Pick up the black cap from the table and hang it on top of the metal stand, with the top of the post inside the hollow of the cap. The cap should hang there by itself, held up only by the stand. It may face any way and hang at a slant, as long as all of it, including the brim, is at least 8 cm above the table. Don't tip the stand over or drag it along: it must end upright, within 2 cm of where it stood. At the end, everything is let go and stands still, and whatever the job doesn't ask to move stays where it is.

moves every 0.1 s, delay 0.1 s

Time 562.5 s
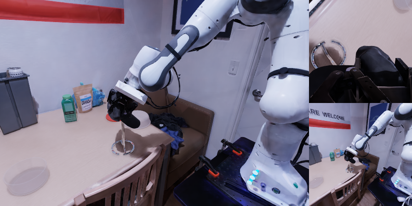C525 R459601422451587500413451500058e580481397

R501517499
R501513500
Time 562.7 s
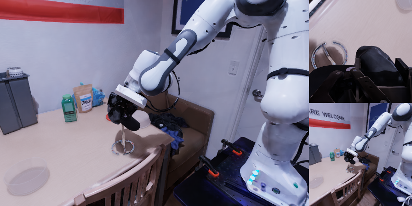C525 R459605422451587500413451500058e578482398

R501510500
R500508500
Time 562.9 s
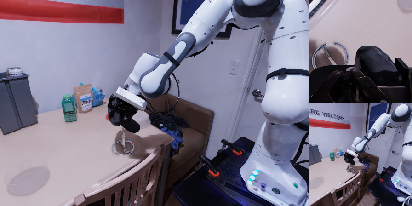C525 R459607421451587500413451500058e577484399

R500507500
R500507500
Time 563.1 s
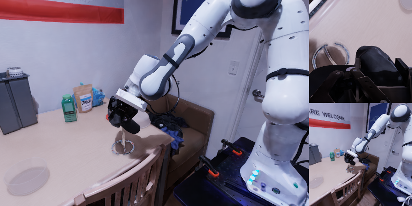C525 R460609421451587500413451500058e576484399

R500506500
R500503501
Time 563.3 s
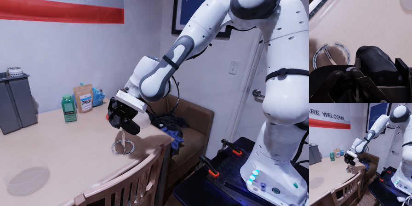C525 R460610421451587500413451500058e575485399

hold
hold
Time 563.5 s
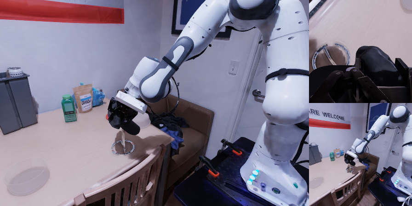C525 R459611421451587500413451500058e575485400

hold
R500501500500500501530
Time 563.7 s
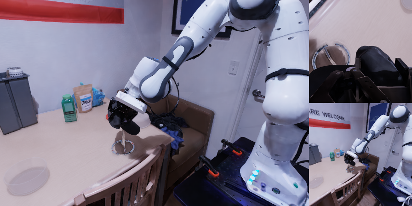C525 R459611421451587500413451500058e575485400

R501501500500500501530
R501501500500500501530
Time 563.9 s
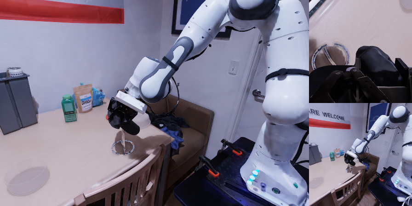C525 R459611421451587500413451500061e575485400

R502500500500500501523
R502500500500500500515
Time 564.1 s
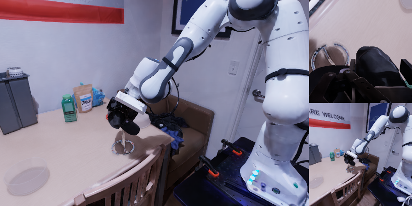C525 R459611421450587500413450500077e574485400

R503499500500500500506
R502499500
